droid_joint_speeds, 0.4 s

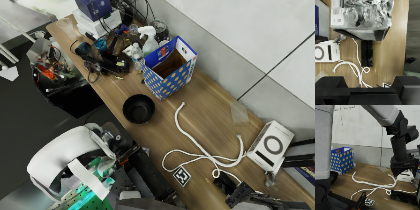R joints -40 102 69 -38 3 48, 297 -218 204, 22 -26 -94, -98 -6 -21, 37. Camera 136 2 784, 26 32 -91, 77 -63 0

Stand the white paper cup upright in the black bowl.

[-0.87, 0.00, 0.01, 0.09, -0.05, 0.63, 0.51]
